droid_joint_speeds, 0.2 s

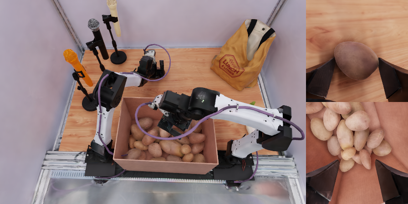R joints 75 83 88 -77 5 12, 80 -45 229, 18 29 -94, 89 -46 2, 80. L joints -26 126 76 17 -3 -19, 509 62 30, 78 -31 -55, -21 -95 25, 91. Camera -200 15 947, 48 6 -88, 3 -100 -5

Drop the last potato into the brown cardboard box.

[0.00, 0.01, 0.00, 0.00, 0.00, 0.00, 0.12, 0.00, 0.00, 0.00, 0.00, 0.00, 0.00, 0.00]
